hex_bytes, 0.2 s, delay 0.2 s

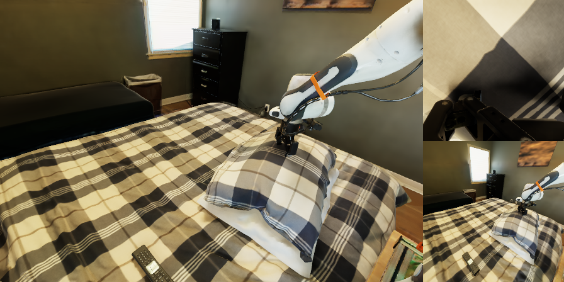R 338 507 747, 0 100 -1, 17 -1 -99, 81. Camera 768, 3 52 85, 100 -5 0

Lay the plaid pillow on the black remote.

80080080080080080013E
